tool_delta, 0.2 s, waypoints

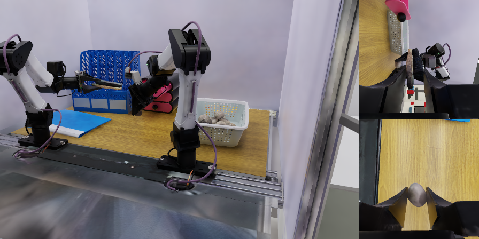R -187 369 1057, -76 63 16, 26 6 96, 34. L -366 286 1178, 95 3 30, 2 -100 2, 32. Camera 493, 0 36 93, 100 0 0

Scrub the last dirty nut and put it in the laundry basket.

R596532461504539495466 L500500500500500500468
